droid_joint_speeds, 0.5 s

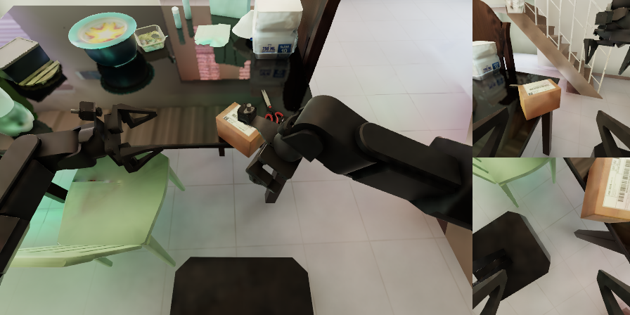R joints -39 29 66 -121 -44 -18 87, 432 -38 188, 19 29 -94, 85 -53 0, 99. L joints 12 -39 -10 78 31 -71 7, 502 211 197, 32 -95 -3, -95 -32 1, 99. Torso joints 38. Base. Camera 217 26 577, 50 0 -87, 0 -100 0

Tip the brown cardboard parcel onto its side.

[0.00, 0.00, 0.00, 0.00, 0.00, 0.00, 0.00, 0.01, 0.00, 0.00, 0.00, 0.00, 0.00, 0.00, 0.00, 0.01, 0.000, 0.049, 0.002, -0.003]
